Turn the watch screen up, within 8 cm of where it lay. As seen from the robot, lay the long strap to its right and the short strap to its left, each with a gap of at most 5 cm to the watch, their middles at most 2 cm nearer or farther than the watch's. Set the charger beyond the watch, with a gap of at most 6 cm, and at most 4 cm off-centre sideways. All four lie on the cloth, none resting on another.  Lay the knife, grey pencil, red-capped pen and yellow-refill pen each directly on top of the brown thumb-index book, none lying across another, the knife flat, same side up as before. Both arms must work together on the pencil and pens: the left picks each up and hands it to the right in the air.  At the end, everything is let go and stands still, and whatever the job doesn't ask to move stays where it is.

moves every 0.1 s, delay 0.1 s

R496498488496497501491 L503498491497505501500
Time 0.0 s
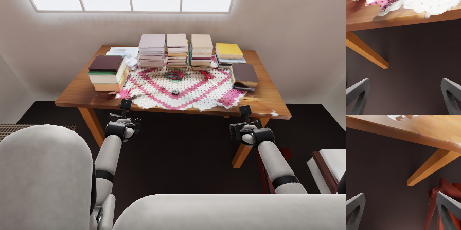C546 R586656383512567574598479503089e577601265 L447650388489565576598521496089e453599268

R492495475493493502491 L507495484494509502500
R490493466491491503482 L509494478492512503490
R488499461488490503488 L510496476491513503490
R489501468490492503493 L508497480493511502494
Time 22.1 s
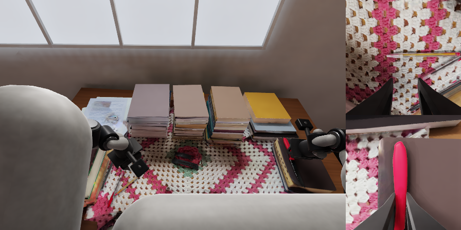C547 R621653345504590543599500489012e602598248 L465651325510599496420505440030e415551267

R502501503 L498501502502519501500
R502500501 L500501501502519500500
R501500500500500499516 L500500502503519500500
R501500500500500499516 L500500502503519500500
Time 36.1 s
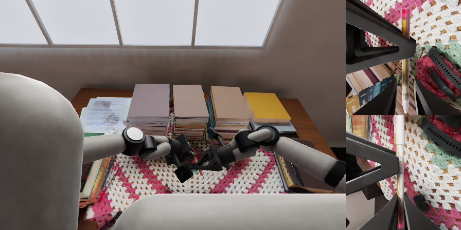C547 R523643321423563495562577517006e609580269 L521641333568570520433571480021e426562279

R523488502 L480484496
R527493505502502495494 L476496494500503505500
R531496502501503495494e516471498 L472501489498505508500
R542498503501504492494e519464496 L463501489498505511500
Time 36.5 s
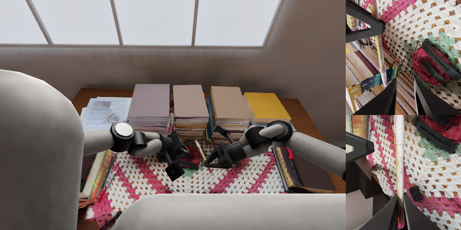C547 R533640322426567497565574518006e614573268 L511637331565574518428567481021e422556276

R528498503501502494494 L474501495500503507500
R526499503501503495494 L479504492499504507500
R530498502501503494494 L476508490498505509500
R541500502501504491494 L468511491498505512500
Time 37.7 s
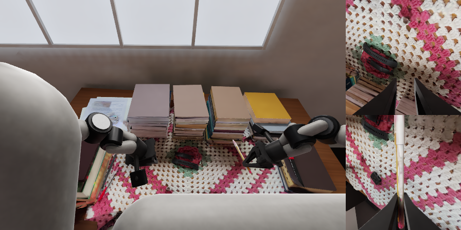C547 R567640322445583505583554511006e623550263 L483644325535593508407536493021e419544273

R530501503501503493494 L476508494498503509500
R529500503501503494494 L477508494499503508500
R534499504502503492494 L473510492499505510500
R544499504502504490494 L464513490498505513500
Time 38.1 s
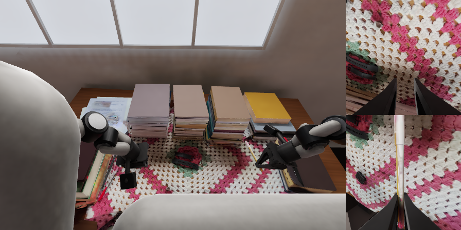C547 R579641322453588507588547507006e624544262 L473648323523597505403523498021e419543273

R531499504502502493494 L476508494498503509500
R530499505502502493494 L477507494499503508500
R534499505502503492494 L473509493498505510500
R544499505502504490494 L465512490498505513500
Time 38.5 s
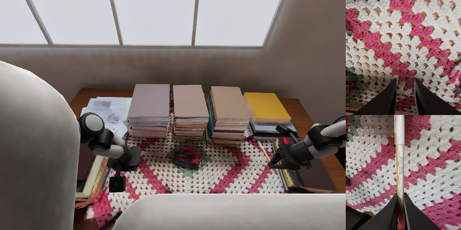C547 R591641322462592509592538504006e625540261 L463651321511599503401511503021e418542272

R531498505502503493494 L477508494499503508500
R529498505502502493494 L483506494499503506500
R534499504502503492494 L478507494498504508500
R545499504502504490494 L473509492498504509500
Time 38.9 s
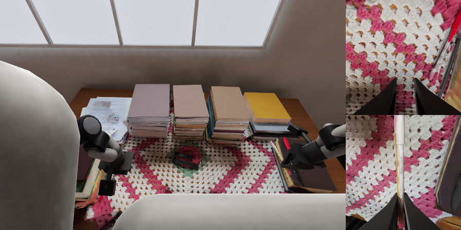C547 R602642323470595512596530501006e625537260 L454654319499600502400499508021e418542272

R531499504501502493494 L483506494499502506500e498503497
R529498504502502493494 L494503495
R533499503502502492494 L498501496
R544500502501504490494 L500500497
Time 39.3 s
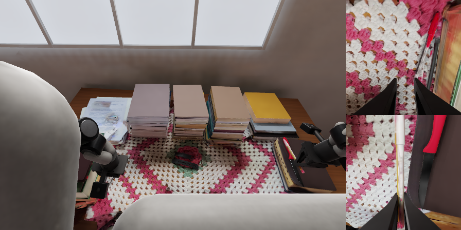C547 R614641324480597515598520498006e625535260 L450655318494600501401494509021e418542272

R531500501501503493494
R528499503501502494494
R535500502501502492494
R542501503501503491494
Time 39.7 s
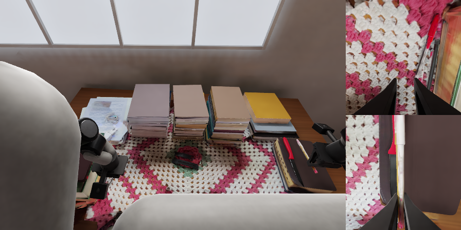C547 R627641325490598516599511494006e625535259 L450655318494600501401494509021e418542272

R539507503501503491494
R538511504501503492494
R526512503501502495494
R512518503
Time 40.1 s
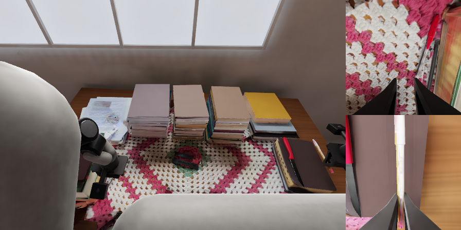C547 R642645325501599517599500489006e625540260 L450655318494600501401494509021e418542272

R502524507
R499522505
R498516502
R501508503
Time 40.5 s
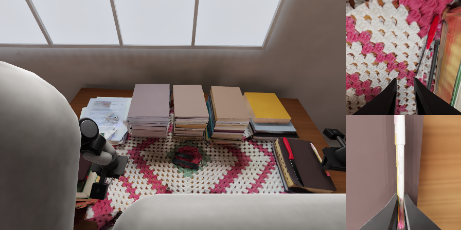C547 R642653326501599517599501489006e625547261 L450655318494600501401494509021e418542272

R503504504
R502502503501500499516
R501501501500500499516
R502500502500500499514
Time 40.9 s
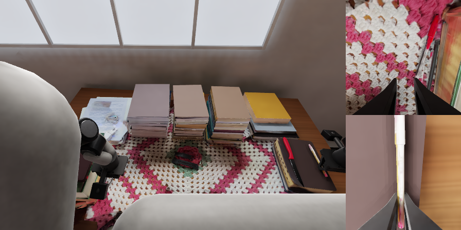C547 R642654327501598517599501489019e624549261 L450655318494600501401494509021e418542272

R502499502
R503498502
R503498502
R503498502
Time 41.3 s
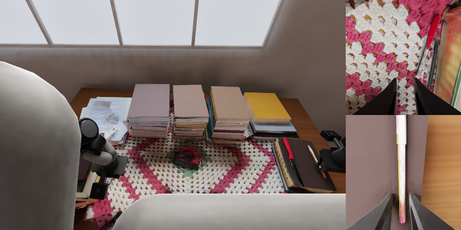C547 R642654327501599517599501489021e625548261 L450655318494600501401494509021e418542272

R502490500
R501484497
R501485496
R499488497
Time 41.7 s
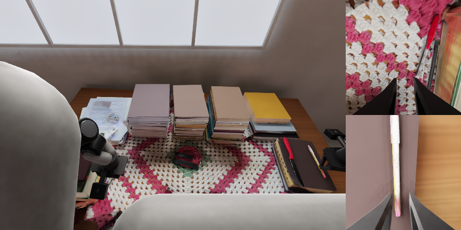C547 R643650326503598517599499489021e625545261 L450655318494600501401494509021e418542272

R498489497
R498489497
R499490498
R498492498
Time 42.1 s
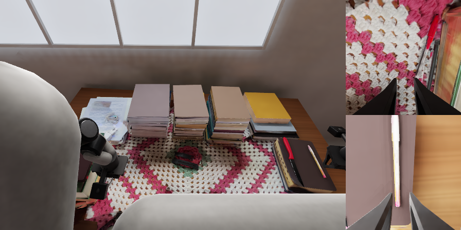C547 R643646326503599517599499489021e625541260 L450655318494600501401494509021e418542272

R497493498
R497492498
R498493498
R498496498
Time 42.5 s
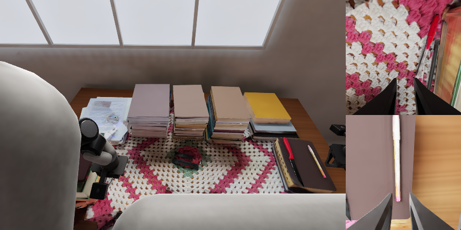C547 R643643325503598517599499489021e625538260 L450655318494600501401494509021e418542272

R498499498
R497501498
R497501499
R497500499
R497500499
R497501499
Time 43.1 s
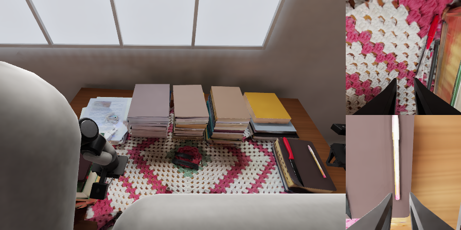C547 R643643325503599517599499489021e625538260 L450655318494600501401494509021e418543272

R499500500
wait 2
L498503505500503504500
L496505510501506507500
L497508517503509511500
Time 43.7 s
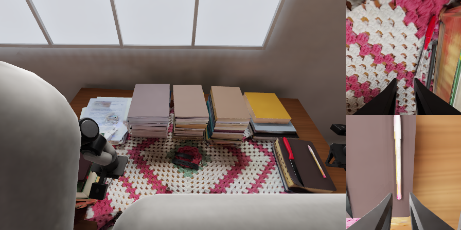C547 R643643325502599517599499489021e625538260 L449656319489599501402489514021e419544273

L494510520503511513500
L493517518502510512500
L493520515502508510500
L495517510501505507500
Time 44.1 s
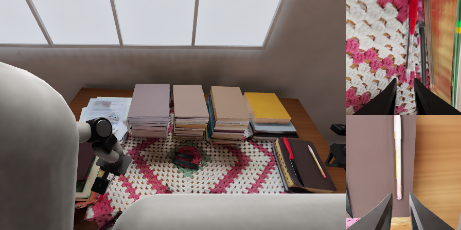C547 R643643325502599517599499489021e625538260 L445662326473596508408472527021e422550278

L497515504500502503500
L496514503
L495513502
L498511501
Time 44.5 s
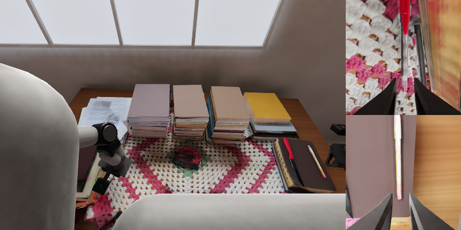C547 R643643325502599517599499489021e625538260 L443667326470595507409469528021e424554280

L500508503
L500507503
L499507503
L499506502
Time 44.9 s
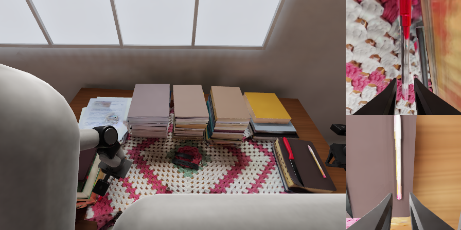C547 R643643325502599517599499489021e625538260 L443669326470595507409470529021e425556280

L500506503
L500506503
L500506503501500500478
L500505503502499500478
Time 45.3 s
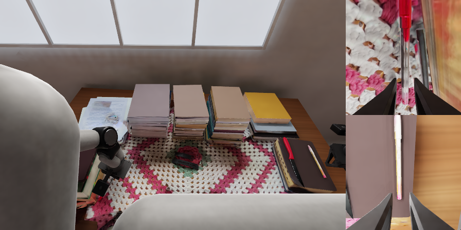C547 R642643325502599517599499489021e625538260 L444671326472596506409472529010e425556280

L496503504502499501490
L495502505503498501500
L495502504503498501494
L496502504502499501494
